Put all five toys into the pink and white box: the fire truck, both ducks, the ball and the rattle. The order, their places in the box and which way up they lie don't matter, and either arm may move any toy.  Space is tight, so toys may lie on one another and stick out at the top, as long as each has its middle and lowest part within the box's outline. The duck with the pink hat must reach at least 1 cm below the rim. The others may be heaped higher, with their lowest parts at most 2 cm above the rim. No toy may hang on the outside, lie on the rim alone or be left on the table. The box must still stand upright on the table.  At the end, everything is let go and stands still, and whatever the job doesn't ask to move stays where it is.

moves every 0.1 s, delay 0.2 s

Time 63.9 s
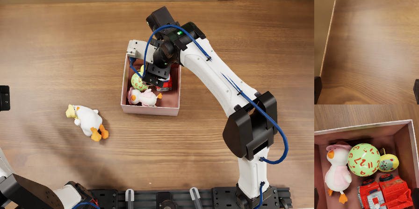C572 R493689338459591509519499598094 L377677314457577547590540517094

R499502500
R499502500
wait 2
R512499496502504500500 L511503498501497495500
R525497491504509500500 L522506496502495490500
R538490487505514500500 L532509494502493486500
R542480489507517500500 L538505495503491485500
R540480490507517500500 L539501498505491486500
R540486490507518500500 L540502498504490485500
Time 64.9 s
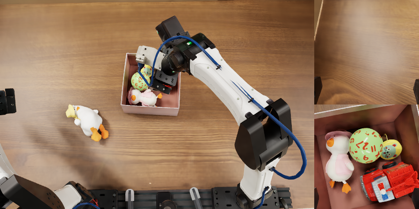C572 R501691334460591515527496596094 L382681311462582543592532521095

R541491489506519500500 L541504496503489484500
R540492489505518500500 L540504497503489485500
R540490490506518500500 L541504496502487486500
R541490490507518500500 L543505495501486486500
R539491490506517500500 L540505495500486487500
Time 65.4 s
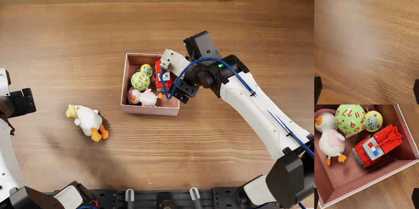C572 R517685328464588532547487587094 L397684309473588539594515532095

R539491490506518501500 L540506493499485488500
R540491491507518501500 L541507492498484489500
R538492490506518501500 L540506491498484490500
R538491491506517500500 L539506491498482491500
R538492491506517501500 L540507491497481492500
